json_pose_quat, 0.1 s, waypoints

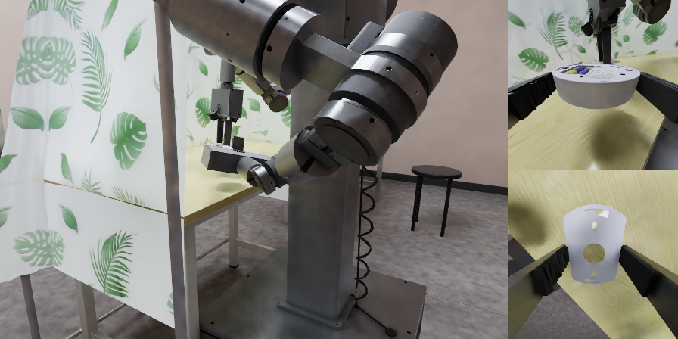R 292 -19 107, 5 8 -100, 85 -53 0, 58. L 179 112 104, 78 -63 0, -62 -76 -22, 93. Camera -369 835 278, 52 -82 -24, -84 -54 0
{"right": {"position": [0.292, -0.019, 0.107], "rotation": [0.021, -0.875, -0.482, -0.040], "gripper": 0.058}, "left": {"position": [0.179, 0.112, 0.104], "rotation": [0.161, 0.636, -0.310, 0.688], "gripper": 0.093}}

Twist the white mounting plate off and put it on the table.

{"right": {"position": [0.305, -0.032, 0.090], "gripper": 0.054}, "left": {"position": [0.180, 0.113, 0.104], "rotation": [0.167, 0.640, -0.305, 0.686], "gripper": 0.079}}
